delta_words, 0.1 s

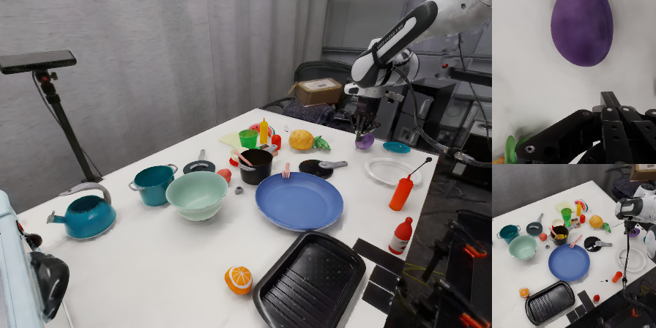R 427 425 843, 0 100 -1, 44 0 -90, 1. Camera 496, -1 53 85, 100 2 0

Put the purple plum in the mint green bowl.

R right 1 up 2 away 2 tipaway 0 close 1
